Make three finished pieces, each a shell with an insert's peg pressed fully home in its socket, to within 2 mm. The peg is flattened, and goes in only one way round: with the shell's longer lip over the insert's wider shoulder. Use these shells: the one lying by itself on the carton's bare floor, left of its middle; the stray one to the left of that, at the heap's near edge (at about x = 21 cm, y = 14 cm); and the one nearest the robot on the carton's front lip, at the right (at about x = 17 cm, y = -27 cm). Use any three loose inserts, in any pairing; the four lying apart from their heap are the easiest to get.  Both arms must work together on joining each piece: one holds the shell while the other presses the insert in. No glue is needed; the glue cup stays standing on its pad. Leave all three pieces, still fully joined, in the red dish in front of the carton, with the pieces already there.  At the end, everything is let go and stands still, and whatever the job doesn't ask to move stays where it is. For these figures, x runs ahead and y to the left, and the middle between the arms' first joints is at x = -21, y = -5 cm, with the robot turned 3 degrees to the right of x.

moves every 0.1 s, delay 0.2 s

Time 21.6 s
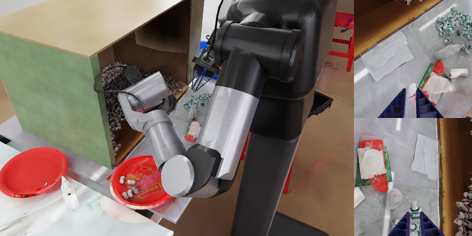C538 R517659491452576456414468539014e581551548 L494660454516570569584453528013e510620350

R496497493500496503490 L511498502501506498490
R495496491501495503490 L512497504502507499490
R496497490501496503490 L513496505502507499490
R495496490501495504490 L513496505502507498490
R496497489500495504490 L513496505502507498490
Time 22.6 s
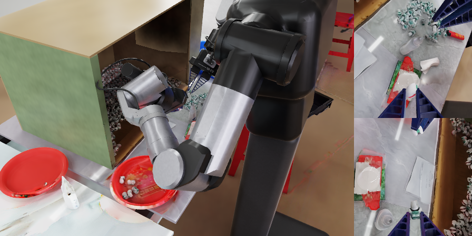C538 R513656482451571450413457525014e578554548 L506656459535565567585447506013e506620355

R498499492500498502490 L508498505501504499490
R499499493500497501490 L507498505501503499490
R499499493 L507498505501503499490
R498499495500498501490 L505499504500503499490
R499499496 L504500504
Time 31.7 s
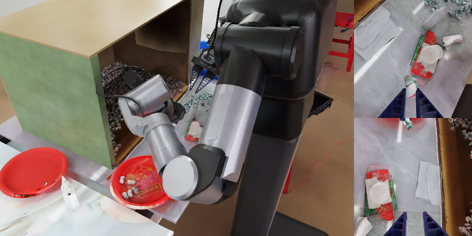C538 R516653479451573452415471543020e577551547 L499662443521574563591462514013e512615343

R502502504499505496500 L490505487497496504490
R502503503499504497500 L491505487497497504490
R503503503499504497500 L490505487498497504490
R503503504499504497500 L491505487498496504490
R502502503499503497500 L492504489498497503490
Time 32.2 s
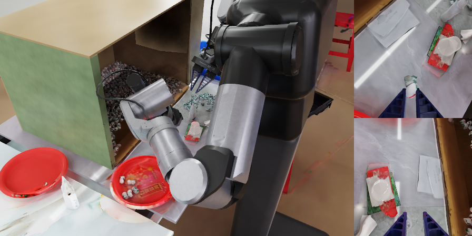C538 R517654481452575455417477550020e577550547 L495664437513578562593468521013e516613339

R502502503499504497500 L493504489498497503490
R502503503499504497500 L491504487498497504490
R502503503499504497500 L491505486498497504490
R503503503499504497500 L490505487498497504490
R502503504500505497500 L491505487498496504490
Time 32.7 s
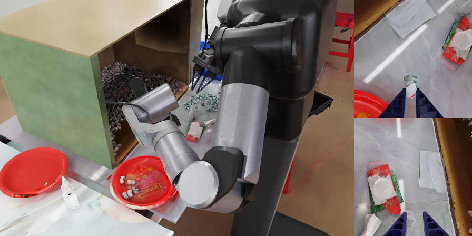C538 R518655482452576456419482556020e577550547 L491666432504580560593475527013e520611335

R502503504500505497500 L491504487498496504490
R502503503499504497500 L491504487498497504490
R502503503499503497500 L492504488498497503490
R502503503500504497500 L492504488498497503490
R502502503500504497500 L491505487498497504490
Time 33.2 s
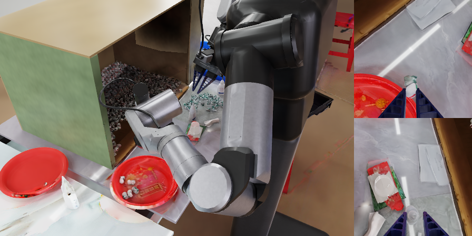C538 R519656483453578458422486562020e576549547 L486669426496581558593481533013e524609333

R502502502499504497500 L491505487498497504490
R502503502499504497500 L492505487498497503490
R503503502500504497500 L492505488499497503490
R502503503500504497500 L491506487499497503490e513501498
R502502502500504497500 L491506486498496503490
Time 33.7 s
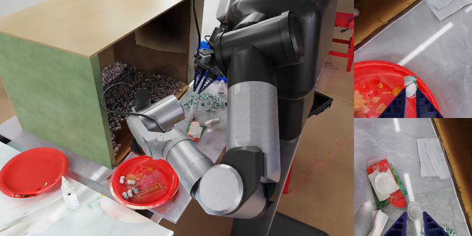C538 R520657484454580461427490567020e575549546 L482671420488582556592488538013e528607331

R502503503500504497500 L491506486498496503490
R503503503499504497500 L493508488499497503490
R503503503499505497500 L493510489499497503490
R502503503500506497500 L494512489498497502490
R502503503500505497500 L494512489498497502490
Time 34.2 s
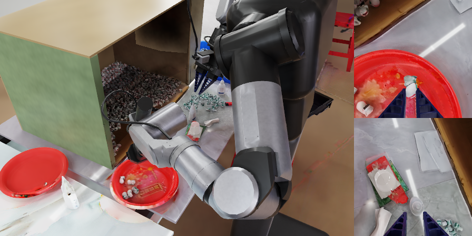C538 R520658485455582463431495572020e574549546 L478674415481582553590494543013e533608330

R503503501500505497500 L495512490499498502490
R503503502500505496500 L495512490499498502490
R503503501499504497500 L495511490498497502490
R502503503499506497500 L498513493
R503505505500509495500 L500515497
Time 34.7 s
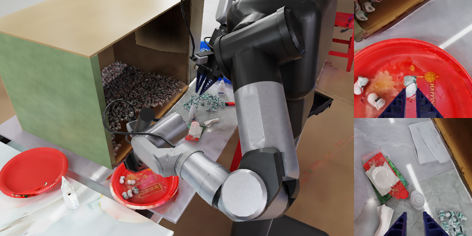C538 R522660486457584467437499578020e573549545 L475679410475582551588498547013e537609330

R504505504500509494500 L500517497499499501490
R503503502500507496500 L499514498
R504504504500511494500 L500508499
R507507505500515492500 L500503498
R507508505500516492500
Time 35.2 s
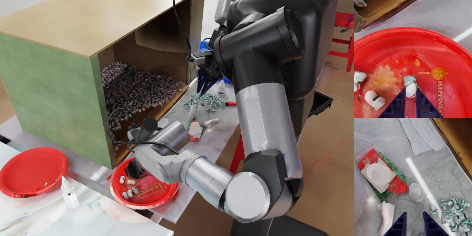C538 R524662488460588474452505588020e570549545 L475685409473583550588500548013e539610332

R508508504500516492500
R508508505501517492500e486502494
R507508505501517492500e486502494
R507508506501516493500
R506508506502517493500
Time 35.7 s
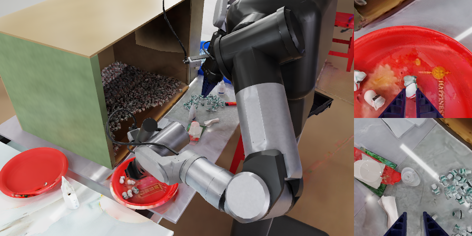C538 R528666491467593486482509598020e565551543 L475685409473583550588500548013e539611332

R508509506502518493500
R507508505501517494500
R508509506501518495500
R507508505502517495500
R506506503501510497500
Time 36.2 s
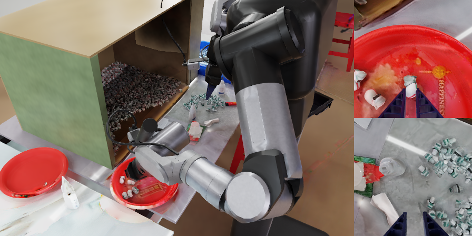C538 R531670494475597497515507599020e560555541 L475685409473583550588500548013e539611332

R504505503501509498500
R506507504501512497500
R505507503501511497500
R503504503501506498500
R503504502501506499500e503510503
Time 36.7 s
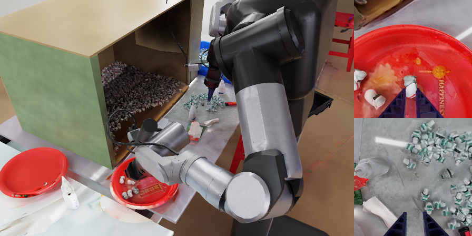C538 R534673495480598504535504594020e558559541 L475685409473583550588500548013e539611332

R503506502500508499500e504513503
R504507502500508498500
R502505503501507498500
R502505502501506499500
R502504502500505499500
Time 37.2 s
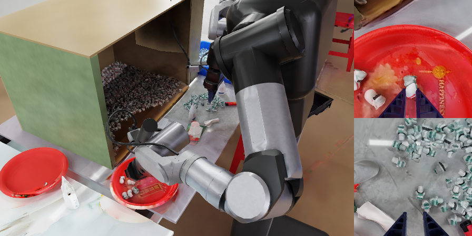C538 R535675496483598507546502589020e558563541 L475685409473583550588500548013e539611332

R502504501500503499500
R500504501e504509503
R501504501500502500500e504510503
R501504501500503500500
R500504501501503499500
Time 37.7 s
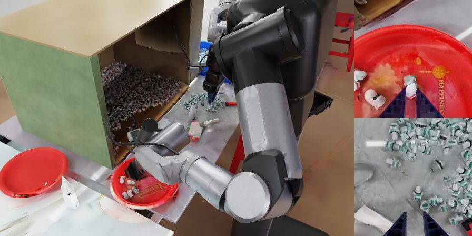C538 R535677496484598508550501586020e558565541 L475685409473583550588500548013e539611332

R500504501
R500504501500502500500e504508502
R501504502500503500500e505509503
R501504502
R500504501500502499500
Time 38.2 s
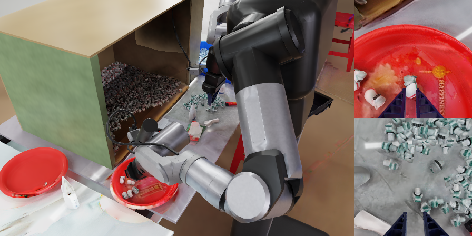C538 R535679497485598509554501584020e558568541 L475685409473583550588500548013e539611332

R500504501500502499500
R501503500500502500500
R501502500
hold
hold
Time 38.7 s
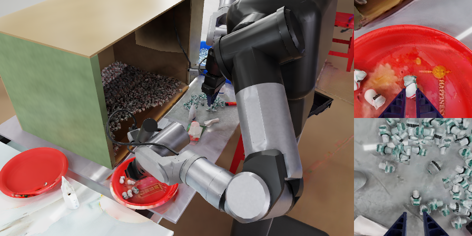C538 R535680497485598509556501583020e559570542 L475685409473583550588500548013e539611332

hold
L500500500500500500514
L500500500500500500509
L500500500500500500506
hold
hold
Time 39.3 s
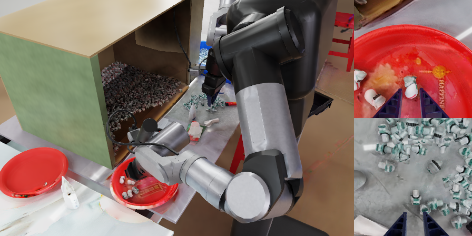C538 R535680497485598509556501583020e559570542 L475685409473583550588500548021e539610332

hold
L499487501500498499500
L499475502499496498500
L494467512498491499500
L490466521497486498500
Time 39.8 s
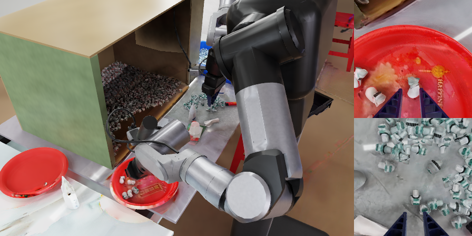C538 R535680497485598509556501583020e559570542 L475681409473584548586498551021e537612334

L488471531499484499500
L487479533499484500500
L489487533500484501500
L487490532500483503500
L489496530501483503500
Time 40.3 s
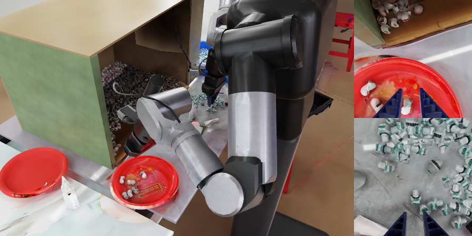C538 R535680497485598509556501583020e559570542 L469670420462586534566500575021e530623347

L488499530501484504500
L487504527501484504500
L487506527502484505500
L488510521503486505500
L490511518503489504500
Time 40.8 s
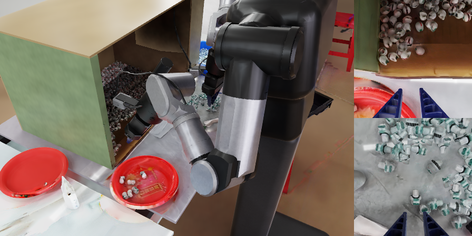C538 R535680497485598509556501583020e559570542 L461670434446582520538502592021e527633366

L490511512502491503500e493501511
L494507509501495502500e488499504
L494506503500497502500
L494507503
L495507502500498501500
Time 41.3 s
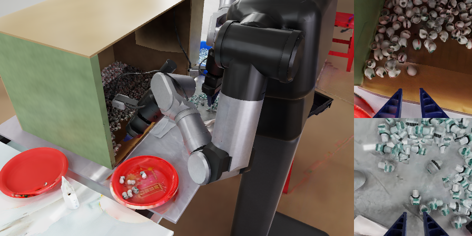C538 R535680497485598509556501583020e559570542 L457675439439578515525500597021e526634374

L496505502e491498498
L497504503501498501500e489497496
L496503501
L497504501
L496504500500499501500
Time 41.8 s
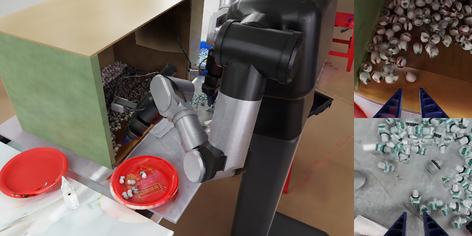C538 R535680497485598509556501583020e559570542 L456678441438577514522500598021e524634373

L496502500
L498501501e493498499
L499499502e493498499
hold
hold
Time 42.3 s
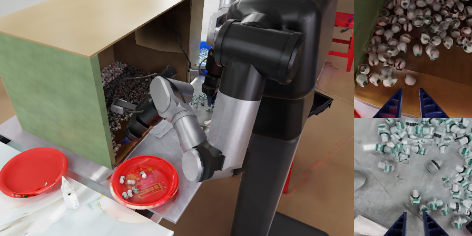C538 R535680497485598509556501583020e559570542 L455679441437577513521500598021e523634373

hold
R500503500 L498502500
R499505500500501500500 L497504500500499500500
R499506501 L497506500
R498506501 L497505501
R499505500500501500500 L497504501
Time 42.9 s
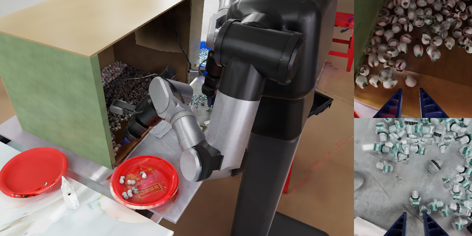C538 R535682497485598510557500582020e559571541 L454680441437577513520500598021e521633373

R499503500 L498502501e492498498
R499503500e505509502 L498502501e492497497
R498503500e506510502 L498502500
R498503501 L498503500
R497502501 L498503500
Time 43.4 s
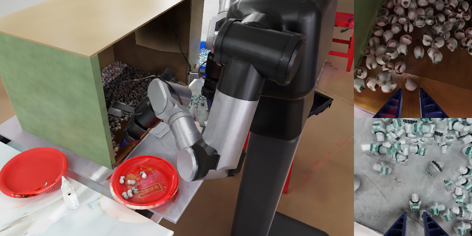C538 R536684497486599510557500582020e559574541 L453682441437577513520500598021e520633373

R498503501 L498503500
R498503500 L498503501
R498503500 L498503501
R499503500 L498503500
R499503500e505508501 L498503500
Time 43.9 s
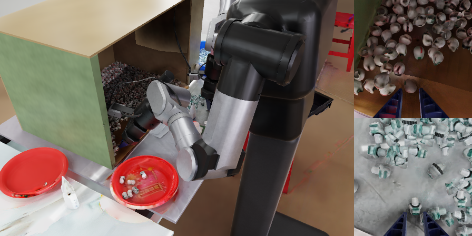C538 R535686497486599510558500582020e560576542 L452683441437577513520500598021e519633373

R499504500e505509501 L497503499
R498502501 L497502499e494498499
R498501501 L497501499e494498499
R497501500 L497501499
R498500500500500500480 L498500499500499501480
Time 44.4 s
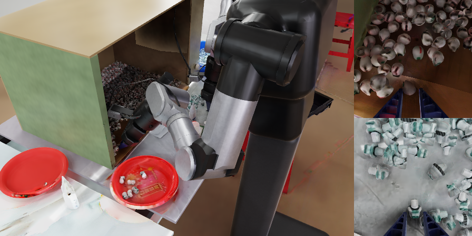C538 R535687498486599510557500582020e561578542 L452685442438577513520499598020e519633373

R498499499500500500480 L498499499500499501480
R498499499500500501488 L499500500500500500488
R497499500500500501488e503503501 L500500500500500500488
R499499500500500500488 L500500500500500500488
hold
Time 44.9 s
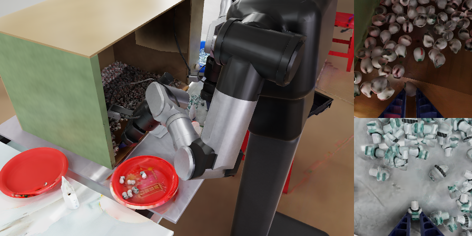C538 R535687497486598510557500582013e561578542 L451685441437577513520500598013e518632373

hold
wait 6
R501496500 L503495500499502501490
R501491500 L506490499499503502490
R501488499500498500490 L508487500499504502490
R500489499 L508489499499504502490
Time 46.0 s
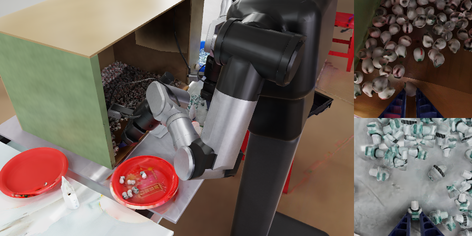C538 R535686498486599510558500582013e562578542 L452683441436576514522501598013e518632372

R501488500500496500490 L508490501499506504490
R501485501500493500490 L509492501498508505490
R501484502500492501490 L509492503498510505490
R502488501500494501490 L508493502498508504490
R503488501500493500490 L509494503497509504490
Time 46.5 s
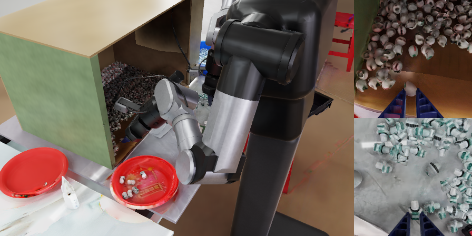C538 R535679498485598509550500587013e563573544 L456678442433572519533505594013e519631367

R503487502499491500490 L510494504497510505490
R503486503499491500490e511487506 L510493504497511505490
R503491502500495499490 L508496503498507503490
R501490501499494500490 L507496503499508504490
R501488502499491501490 L510496504498511505490
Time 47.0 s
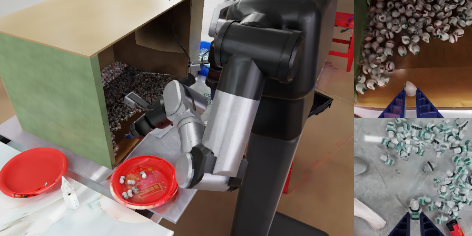C538 R537674500484599507539500592013e567566546 L460675443431567526546513588013e519629361

R502487503499492500490 L511496503497511505490
R502487501499491500490 L511495505497512505490
R500486502499490500490 L512495505496513506490
R501488501498492500490 L511496504497511505490e503496490
R498488498498491501490 L511497504497511504490
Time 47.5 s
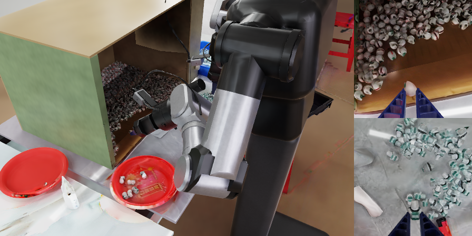C538 R538668501483599502523502597013e572561547 L464672445431562537561523576013e518626355

R498488495498489500490 L511496504496513505490
R497490495498492500490 L510497504497511505490
R495492493498493501490 L511497504498511505490
R493492490497490501490 L512497504497513505490
R493493491498491500490 L510497503497511504490
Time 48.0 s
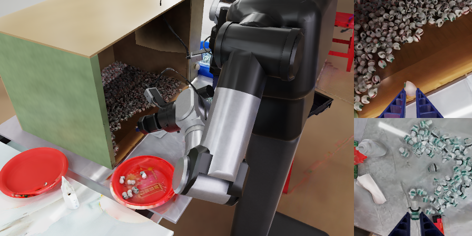C538 R537663499483598496507505600013e574556547 L469670447434558548573532561013e516622350

R492495491498492501490 L510496504497511504490
R492497488497490501490 L511495505496514505490
R494498490497492501490 L509496504497511504490
R492498490497492501490 L510497504498511504490
R492498488496490501490 L512496505497514505490
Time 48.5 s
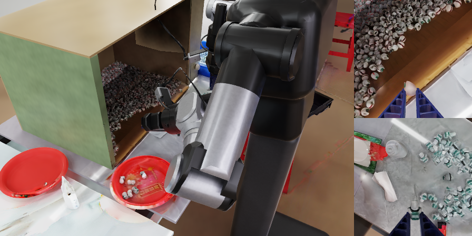C538 R534661494483598489490509599013e572554547 L474668448441556558581542542013e513617345

R493498490497493501490 L509497503497511504490
R493499490497493501490 L510497505497512504490e496491494
R492500487496490501490 L513497505497514505490e494489493
R493500491497492501490 L510497502498510503490
R493500491497493501490 L510497503497511503490
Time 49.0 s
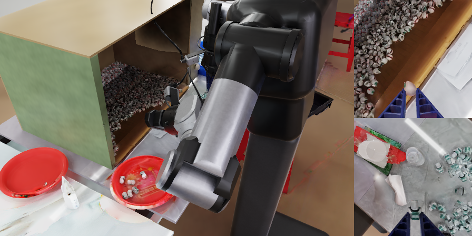C538 R531660489485597480474515595013e570554546 L480667451450555567584550521013e509611342

R492500488496491502490 L513496505497515504490
R493500490496493502490 L510496504498512503490
R495501489496493501490 L510497503498511503490
R494501487495491501490 L513496504497514504490e492488497
R494501489496493501490 L511497502498511503490
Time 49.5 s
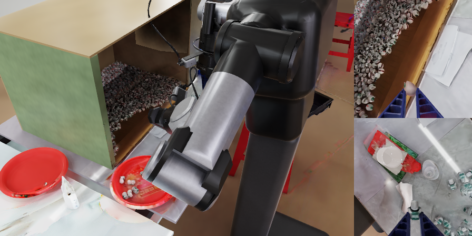C538 R527661484486595473461520590013e568555545 L485665452462555574583556501013e503604339

R494501490496493502490 L510496503499511503490
R494501487495491502490 L512496503498514504490
R494502489496493501490 L511496503498512503490
R493502489496494502490 L512496503498511503490
R493502487495493502490 L514496503498513503490
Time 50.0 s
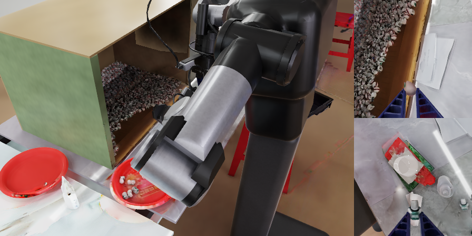C538 R524661479488592464447525581013e565558544 L490664453476557579577561480013e499598338

R494501488495493502490 L513497503498512503490
R493501489495493502490 L512496503499512503490
R493502488495493502490 L514496503499512502490
R492502488496494502490e492505496 L513497502499511503490
R495501492497497501490e494502497 L509497502499507502490
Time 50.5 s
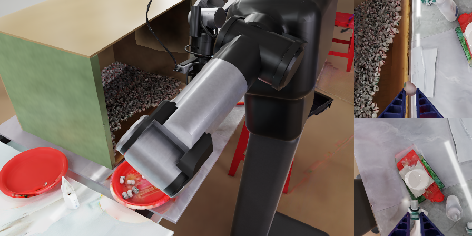C538 R521662473490589455435529571013e563561544 L497662454490558581567564462013e493592340

R496501494498497501490 L509498502499506501490
R496501493498496502490 L509498503500507501490
R495501491497496502490 L510498503500507501490
R495500491497497501490 L508499501499506501490
R495500492497497501490 L507499501499506501490
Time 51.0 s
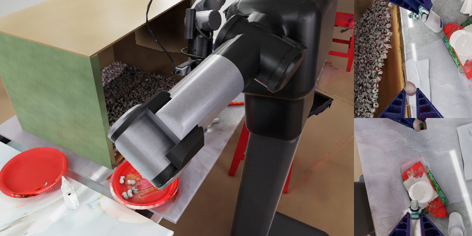C538 R519663469491586450429530564013e560563543 L502661455499559581560565453013e490589341

R496501493498497501490 L507499502500506501490
R498501496 L505499502500504501490
R499500497 L503501501
R499500497 L503501502500502500490
R498499496499499500490 L505500504
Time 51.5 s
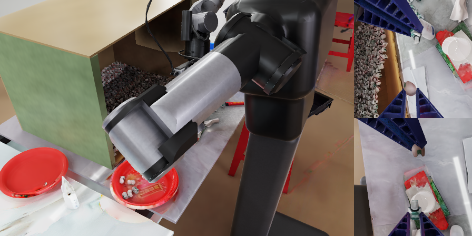C538 R517663467492585448427531561013e559565542 L504661456504560580555566449013e488587343

R498499496 L504500504500502500490
R498500497 L504500503
R499500497 L504500503500502501490
R499500497499499500490 L505500503
R499499497e501506501 L505500503
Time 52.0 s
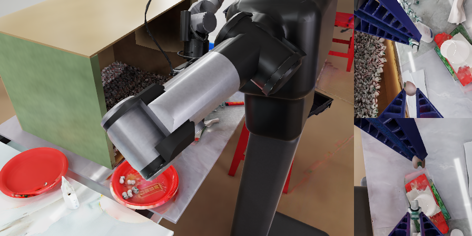C538 R516663466492584447426531560013e558566541 L506661457506560580553566447013e487587345

R499500497 L505500503500502500490
R498500497 L504500503
R498500497 L504499504500502500490
R499500497499499501490 L504500503
R499499497 L504500503500502500490
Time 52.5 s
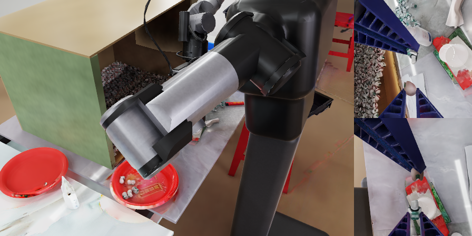C538 R515663465492584446426531559013e558567541 L508661458508560580551566445013e486588346

R499499497 L504501503
R498499497 L503500503
R499500498 L502500501
hold
hold
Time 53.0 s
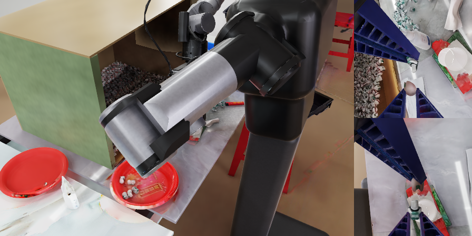C538 R515663464492584446425531558013e558568541 L509661459509560579550566444013e485588347

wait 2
R498499499
R497499499500502501490
R496498500
R499499500501501501490
R499500500
R499500498
hold
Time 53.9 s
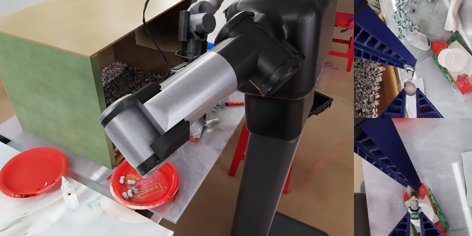C538 R513662464489584446426530560013e557567541 L509661459509560580550566444013e485588347

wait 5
R500499500
R499499498
R499499497
R498499497
R498499499
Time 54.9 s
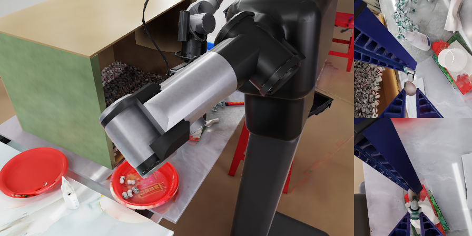C538 R513662462490584446426530560013e556567540 L509661459509560579550566444013e485588347

R498499499
R498499498
R498499497
R497498497
R497498497
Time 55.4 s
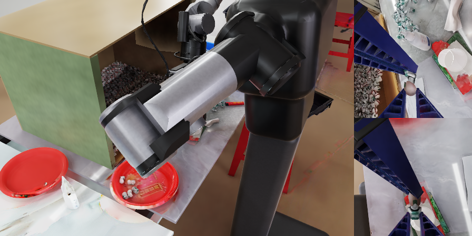C538 R512662462490584446426530560013e555567540 L509661459509560579550566444013e485588347

R497499497
R497499497
R497498497
R497498497
R497498498e500505500
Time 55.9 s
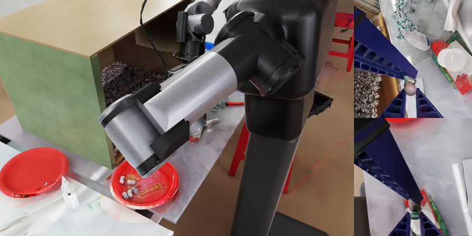C538 R511662461490584446426530560013e554567539 L509661459509560579550566444013e485588347

R498498498e501505500
R498498498
R498498498
R498498498
R498498498
